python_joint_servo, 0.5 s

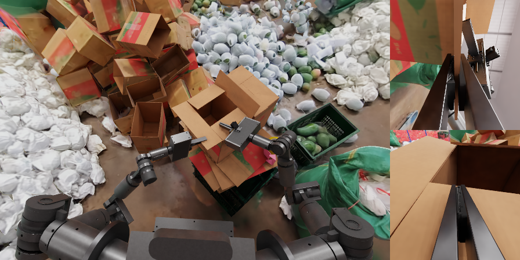R joints 136 -71 -101 -100 45 79 -13, 552 -112 1058, 56 74 -37, 80 -60 0, 0. L joints 60 95 -52 -104 -15 56 -92, 468 -25 1056, 46 -87 -17, 12 -13 98, 3. Camera -32 -8 2031, 49 2 -87, 6 -100 1
right.servo_j([2.371, -1.244, -1.757, -1.752, 0.790, 1.373, -0.233])
right.gripper.move(0.000)
left.servo_j([1.041, 1.656, -0.915, -1.815, -0.268, 0.976, -1.601])
left.gripper.move(0.003)

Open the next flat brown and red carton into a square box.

right.servo_j([2.412, -1.298, -1.780, -1.705, 0.675, 1.354, -0.184])
left.gripper.move(0.000)
